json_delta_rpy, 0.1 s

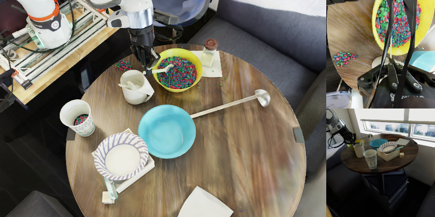R 526 52 87, 31 -18 -93, 94 -8 33, 3. Camera 890 -287 786, -30 34 -89, 75 67 0

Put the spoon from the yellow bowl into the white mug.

{"arm": {"position": {"x": 0.0, "y": -1.3, "z": 5.5}, "rotation": {"roll": -1.4, "pitch": 0.4, "yaw": 0.0}, "grip": 0.00}}
